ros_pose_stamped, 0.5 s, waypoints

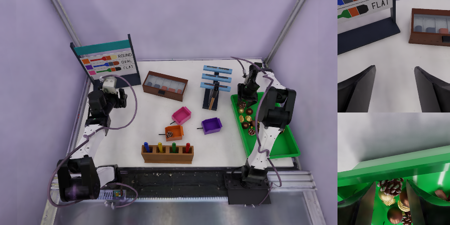R 405 -362 38, 12 2 -99, -13 -99 -4, 49. L 379 291 195, 93 -19 -30, -21 -98 0, 64. Camera -157 29 973, 48 2 -88, 0 -100 -3
right_pose: {position: {x: 0.4053, y: -0.3617, z: 0.0377}, orientation: {x: -0.996, y: 0.068, z: -0.060, w: 0.015}}
right_gripper: {position: 0.0485}
left_pose: {position: {x: 0.3792, y: 0.2907, z: 0.1945}, orientation: {x: 0.802, y: -0.084, z: 0.588, w: 0.060}}
left_gripper: {position: 0.0637}

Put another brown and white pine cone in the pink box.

right_pose: {position: {x: 0.4054, y: -0.3617, z: 0.0371}, orientation: {x: -0.996, y: 0.068, z: -0.061, w: 0.015}}
right_gripper: {position: 0.0082}
left_pose: {position: {x: 0.3791, y: 0.2906, z: 0.1946}, orientation: {x: 0.802, y: -0.084, z: 0.588, w: 0.060}}
left_gripper: {position: 0.0643}
